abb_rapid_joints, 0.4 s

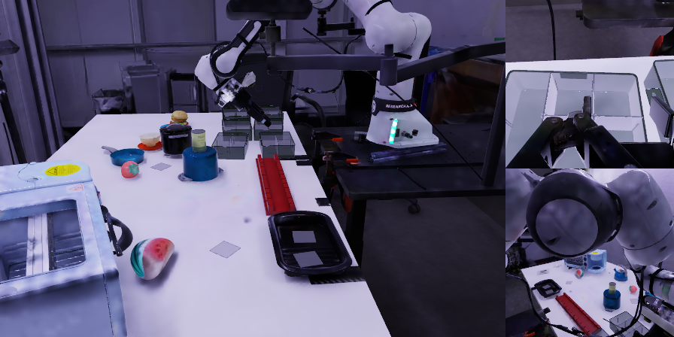R joints -51 53 28 -94 -35 89 -3, 366 -277 71, -77 8 -64, 7 100 3, 62. Camera 500 1313 534, -4 -92 -38, -100 5 0
MoveAbsJ [-50.8,52.5,27.6,-93.6,-34.5,88.6,-3.2], vmax, fine, tool0;
g_MoveTo 61.6;

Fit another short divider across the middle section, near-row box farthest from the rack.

MoveAbsJ [-51.4,50.0,28.7,-95.1,-33.5,87.5,-3.1], vmax, fine, tool0;
g_MoveTo 61.3;
